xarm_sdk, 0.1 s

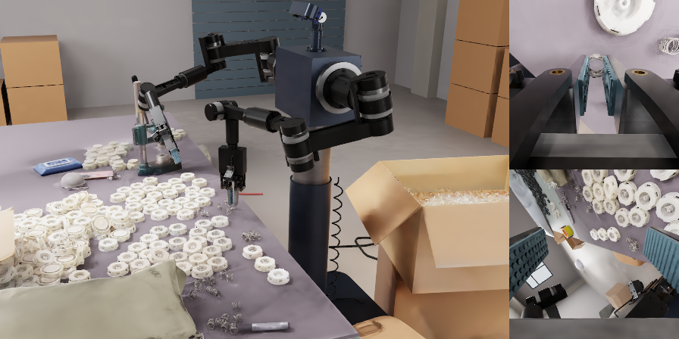R 492 -84 256, -9 85 -53, -38 -52 -77, 80. L 292 -41 70, 0 0 -100, 77 -64 0, 12. Camera 868 1736 873, -33 -88 -34, -94 35 0
right.set_servo_cartesian([491.5, -83.5, 255.6, -124.4, 21.5, -8.1])
right.set_gripper_position(802)
left.set_servo_cartesian([292.0, -40.7, 69.9, -179.9, -0.1, 50.4])
left.set_gripper_position(125)

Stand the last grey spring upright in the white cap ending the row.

right.set_servo_cartesian([491.4, -83.4, 255.4, -124.4, 21.6, -8.1])
right.set_gripper_position(830)
left.set_servo_cartesian([291.9, -40.7, 81.9, -179.6, -0.2, 50.6])
left.set_gripper_position(123)
